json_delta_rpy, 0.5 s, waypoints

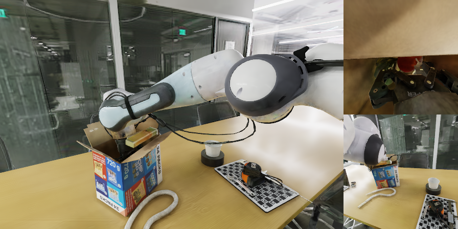R 648 343 102, -17 -12 -98, -59 81 0, 88. Camera 58 430 526, 88 -38 -29, -40 -92 -2

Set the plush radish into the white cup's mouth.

{"arm": {"position": {"x": 0.0, "y": 0.1, "z": -1.1}, "grip": 0.54}}
